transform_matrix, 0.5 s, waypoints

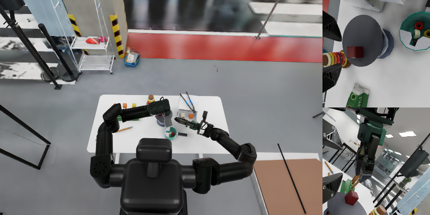R 458 -145 250, 35 93 2, 59 -21 -78, 47. L 539 -35 218, 43 12 -90, -28 96 0, 45. Camera -169 -22 1339, 55 -1 -83, 1 -100 2
right matrix: 0.722 0.594 0.355 0.458 -0.285 -0.212 0.935 -0.145 0.630 -0.776 0.016 0.250; gripper: 0.047
left matrix: -0.860 -0.276 0.429 0.539 -0.248 0.961 0.122 -0.035 -0.446 -0.001 -0.895 0.218; gripper: 0.045

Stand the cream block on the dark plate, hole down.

right matrix: 0.782 0.408 0.472 0.491 -0.126 -0.638 0.760 -0.175 0.611 -0.653 -0.447 0.230; gripper: 0.048
left matrix: -0.765 -0.630 0.135 0.522 -0.638 0.770 -0.025 -0.032 -0.088 -0.105 -0.991 0.237; gripper: 0.046
